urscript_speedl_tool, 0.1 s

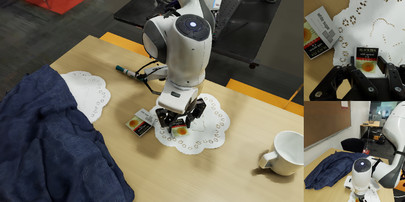R 79 608 419, 0 100 0, 95 0 30, 55. Camera 619, 0 76 65, 100 0 0

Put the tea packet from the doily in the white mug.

speedl(in_tool([-0.002, 0.004, -0.021, -0.02, -0.02, -0.03]), a=5)
rq_move(127)
